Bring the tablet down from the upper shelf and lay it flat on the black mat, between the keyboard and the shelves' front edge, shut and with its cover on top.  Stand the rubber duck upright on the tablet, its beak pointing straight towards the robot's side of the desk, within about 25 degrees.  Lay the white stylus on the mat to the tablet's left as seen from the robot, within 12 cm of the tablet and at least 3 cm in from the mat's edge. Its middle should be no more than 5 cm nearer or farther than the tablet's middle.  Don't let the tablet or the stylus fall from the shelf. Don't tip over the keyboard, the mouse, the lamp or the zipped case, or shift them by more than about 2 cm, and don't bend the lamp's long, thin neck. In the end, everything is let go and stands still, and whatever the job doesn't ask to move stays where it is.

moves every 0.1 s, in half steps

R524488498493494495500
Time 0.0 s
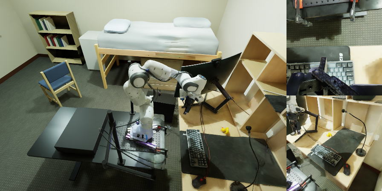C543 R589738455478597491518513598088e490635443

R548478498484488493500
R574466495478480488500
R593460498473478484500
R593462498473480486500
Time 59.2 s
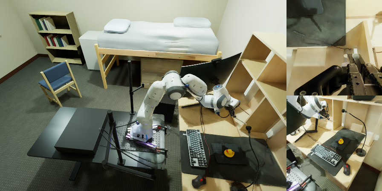C543 R693738442560578485522502598008e550646431

R483558471505488515492
R486542480504490511492e507508484
R488544480504490511492
R488548478504488513492
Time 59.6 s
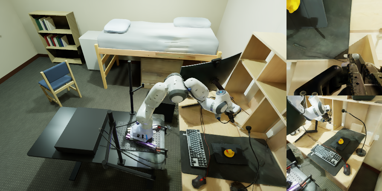C543 R691749436553584489519501598008e553649427

R489556470503488516492
R491540473502490510492
R494546477502492510492
R497550482502492510492
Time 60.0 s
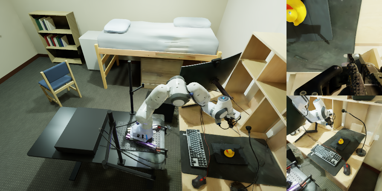C543 R689759430547588492515501599008e557652423

R499560484504492510492
R502542489503494508492
R506548497503494504492
R507554505
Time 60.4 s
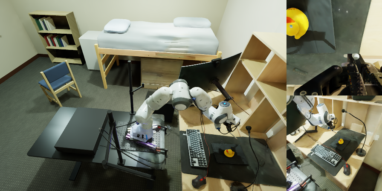C543 R688770427542590494514500599008e561657420

R508564509
R509544507497496496492
R499546508497498494492
R492548512497498494492
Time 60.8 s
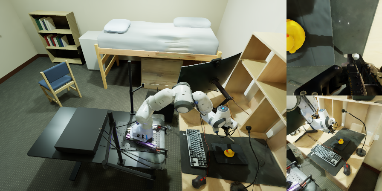C543 R687782427541591495512500599008e565661419

R492528512497500494492
R478534516
R466542516
R460552515
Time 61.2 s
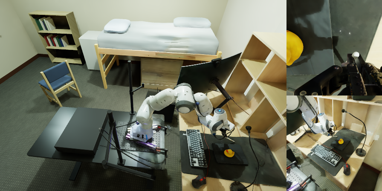C543 R684790428542591494512501599008e568664421

R458558515
R470540515
R476534514
R482526513
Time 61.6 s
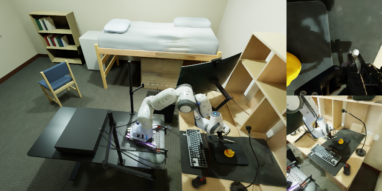C543 R680799428542591494512501599008e572667424

R486524513
R488514514
R490512514
R494508513
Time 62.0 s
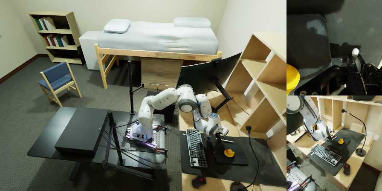C543 R678804428542591494512501599008e574669426

R496506513
R496506513e506504525
R496508513e506504525
R496508515
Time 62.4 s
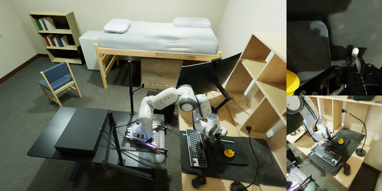C543 R678806428542590493512502599008e575671428

R496506515
R498500514
R500494514
R502492514
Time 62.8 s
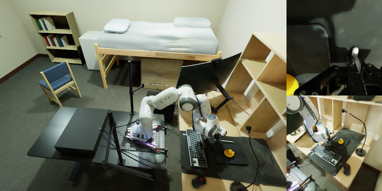C543 R677808428542590493511502599008e576672429

R502492514
R502492514
R502492510
R501492506
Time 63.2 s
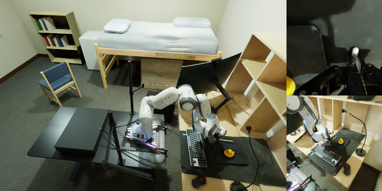C543 R678808430543590494512501599008e576672430

R500492500
R499494496
R497494496
R498494498
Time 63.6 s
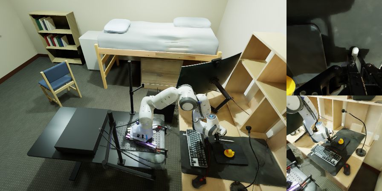C543 R678808430543590494513500599008e576672430

R498494500
R498494500
R498494500
R498496500
R496498501
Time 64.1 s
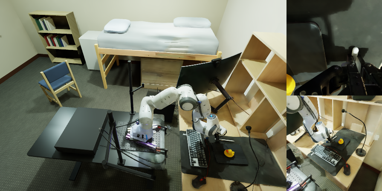C543 R678807430544590494512500599008e576671430

R496500499
R496500499
R496500499
R496500499
R496500499
R496500499
hold
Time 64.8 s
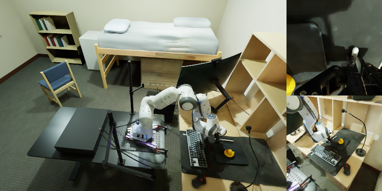C543 R678807430544590494512500599008e575671430

hold
hold
hold
hold
R500502498500500500518
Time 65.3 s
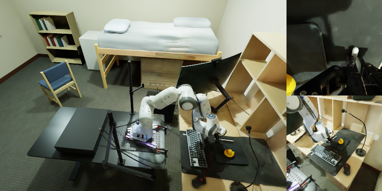C543 R677807430543590494512500599008e575671430

R500502500500500500518
R500500500500500500517
R500500500500500500508
hold
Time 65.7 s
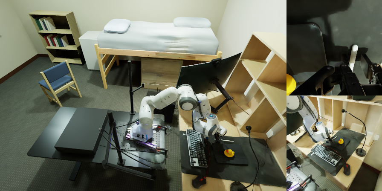C543 R677807430543590494512500599026e575670430

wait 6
R496476501
R490452502
R476416504500500500509
R464390504500498500509
R448374505498498500521
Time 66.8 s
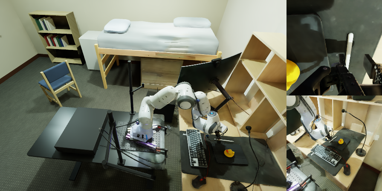C543 R676796430544589495514499599036e569664428

R436370503498496502514
R428374504498496502525
R424378505498496502516
R432398504498496502521
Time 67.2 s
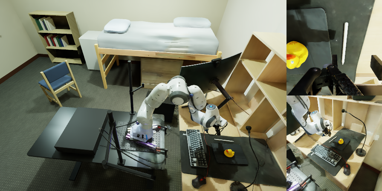C543 R669778431545589494514500599061e555651426

R442416504498496502513
R460450503498496502505
R476474502
R490492500
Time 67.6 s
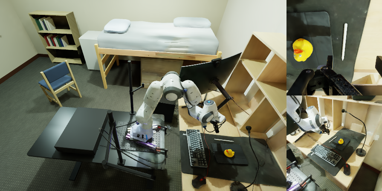C543 R662769432544590493513501599070e546644427

hold
R506500501
R508498501
R509496503
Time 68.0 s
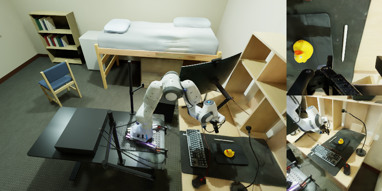C543 R662769431543590494513501599070e545644427

R509498503
R508498501
R506500501
R506500501
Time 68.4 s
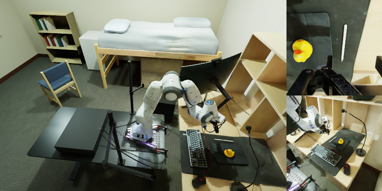C543 R662769431543590494512501599070e545644427

R506500501
R506500501
R506500501
R504502501
R504502501
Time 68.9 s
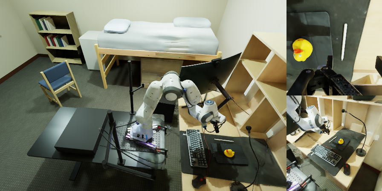C543 R662769431544590494512501599070e545644427

R502502502
R502502502
hold
hold
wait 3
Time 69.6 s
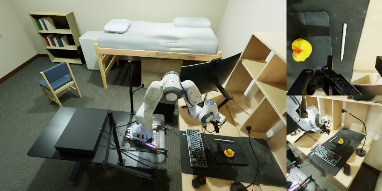C543 R663769432544590494512500599070e546644427

hold
hold
hold
hold
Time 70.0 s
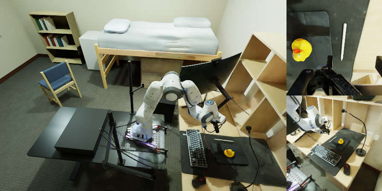C543 R663769432544590494512500599070e546644427

hold
hold
hold
hold
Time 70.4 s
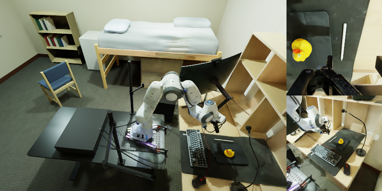C543 R663769432544590494512500599070e546644427

done
